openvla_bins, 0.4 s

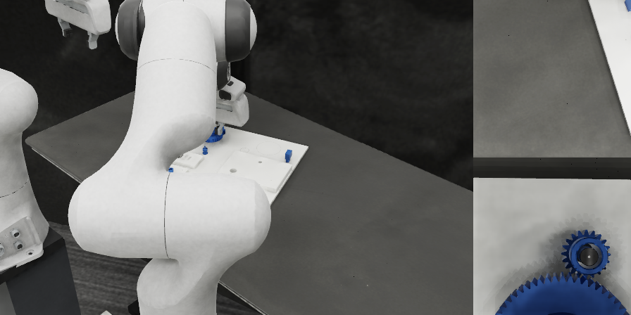R -67 -75 1518, 0 82 57, 91 23 -34, 33. L -356 -272 1344, -4 84 54, 73 39 -55, 78. Camera 840, 0 -82 -57

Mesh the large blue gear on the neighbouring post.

128 129 128 128 128 128 0 128 128 128 128 128 128 255
